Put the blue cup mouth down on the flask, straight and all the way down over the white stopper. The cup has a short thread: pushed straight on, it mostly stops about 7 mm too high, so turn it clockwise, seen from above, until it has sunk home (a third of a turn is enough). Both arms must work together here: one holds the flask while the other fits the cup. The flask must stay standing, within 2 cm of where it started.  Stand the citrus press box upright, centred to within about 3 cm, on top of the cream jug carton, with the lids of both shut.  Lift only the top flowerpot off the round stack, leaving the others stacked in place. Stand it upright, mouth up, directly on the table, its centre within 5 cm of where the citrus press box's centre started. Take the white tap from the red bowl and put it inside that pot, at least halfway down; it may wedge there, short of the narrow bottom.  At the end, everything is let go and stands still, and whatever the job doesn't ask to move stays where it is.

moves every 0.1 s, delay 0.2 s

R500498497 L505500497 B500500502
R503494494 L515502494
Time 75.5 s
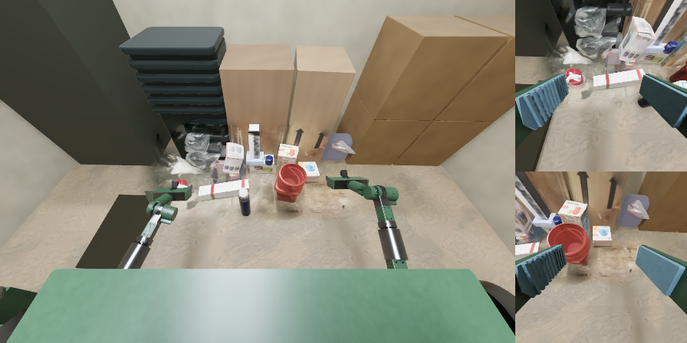C551 R599687386502569573600498500086e604651250 L396697381498565576600501502086e394652241 E500552

R504490487 L525503487
R504486482 L534503482
R504483477 L543504477
R503480473 L550503473
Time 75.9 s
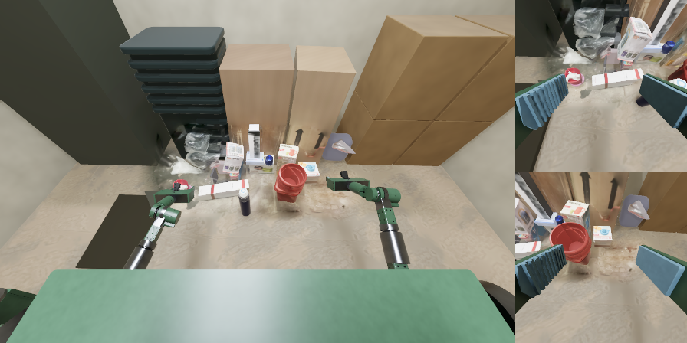C551 R597683381501568573600498501086e604651247 L403697376497565576600502502086e401653236 E500552

R504483476 L546503475
R504486480 L539503479
R504489485 L528503485
R503492490 L519502491
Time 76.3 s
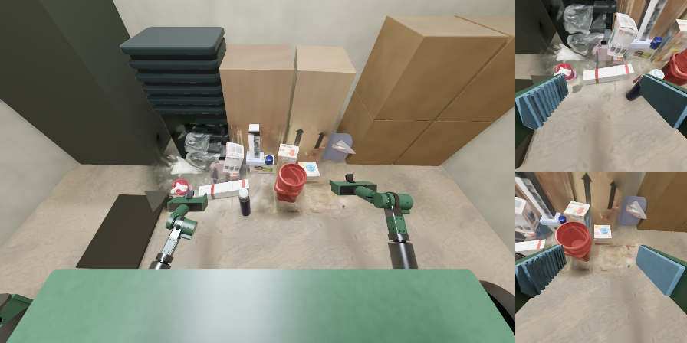C551 R598676372501568573600498501086e605652240 L421697365497565576600502502086e415652228 E500552

R503496495 L511501496e501500498
R503498499 L506502499e496501501
R503498500 L503502500
R503498500 L504501501
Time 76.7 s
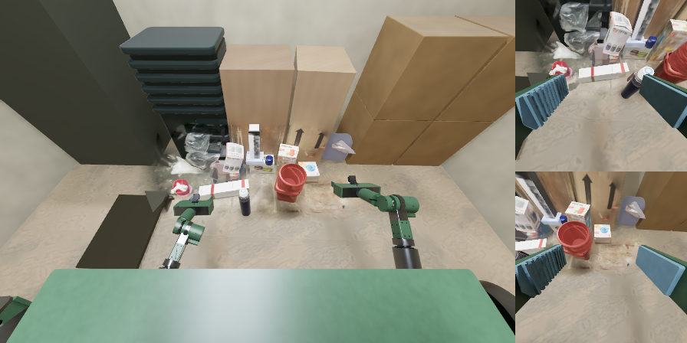C551 R598674369501569573600498501086e605652237 L426697363498565576600501502086e419651224 E500552

R503499500 L504501500
R503499500 L504502500
R502499500 L502501501
hold
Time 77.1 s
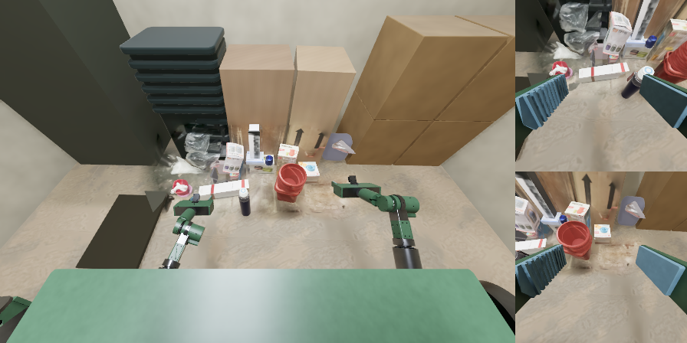C551 R598674369501569573600498500086e606652238 L426697363498565576600501502086e419652224 E500552

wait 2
B504497506
B508495512
B512493516
B515492519
B516492520
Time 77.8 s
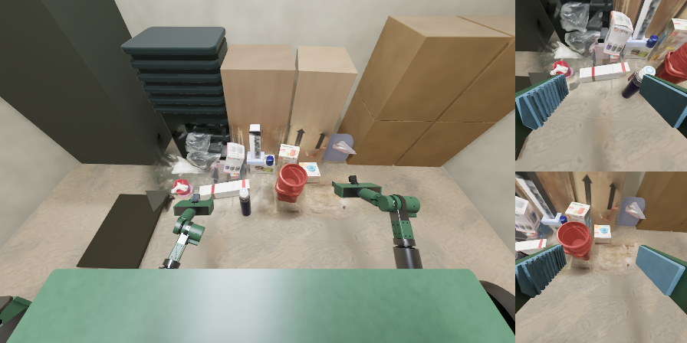C551 R598674369501568573600498500086e606652238 L426697363498565576600501502086e419652225 E500552

B516491520
B516491520
B516491520
B516491520
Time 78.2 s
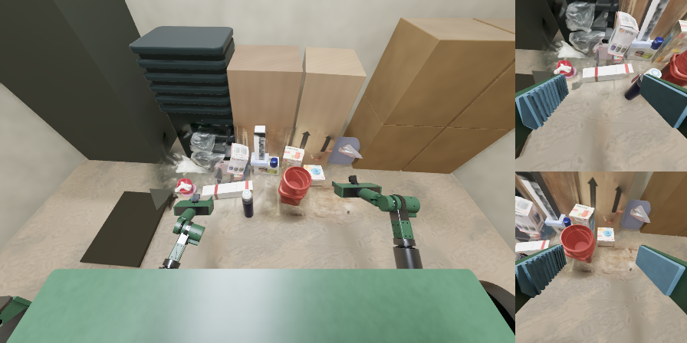C551 R598674369501568573600498500086e606652237 L426697363498565576600501502086e419652225 E500552

B516491520
B516491521
B516492521
B515492521
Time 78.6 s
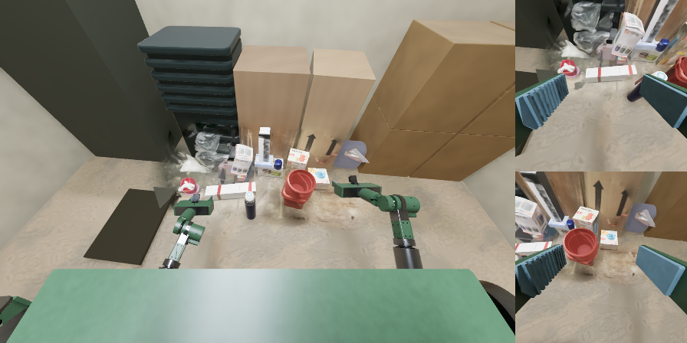C551 R598674369501568573600498500086e606652237 L426697363498565576600501502086e419652225 E500552

B515492521
B515491520
B516491520
B516491520
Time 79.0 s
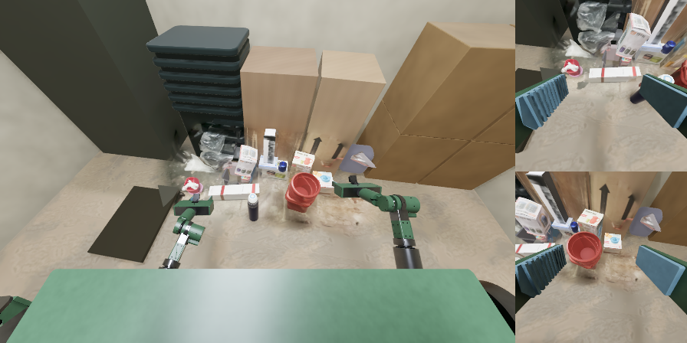C551 R598674369501568573600498500086e606652237 L426697363498565576600501502086e419652225 E500552

B516491520
B516491521
B516491521
B516491521
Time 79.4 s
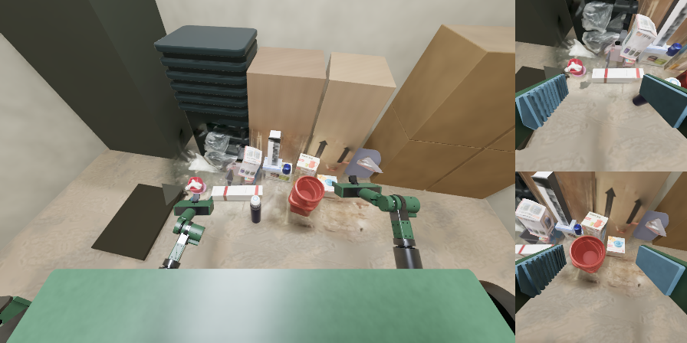C551 R598674369501568573600498500086e606652237 L426697363498565576600501502086e419652225 E500552

B516491520
B515491520
B515491520
B515491520
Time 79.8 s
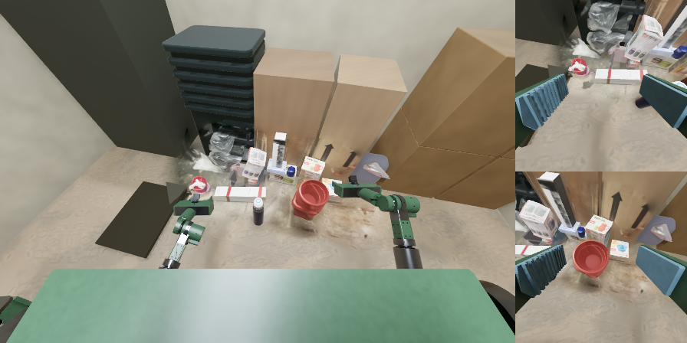C551 R598674369501568573600498500086e606652237 L426697363498565576600501502086e419652225 E500552

B516492521
B516492521
B516491521
B516491521
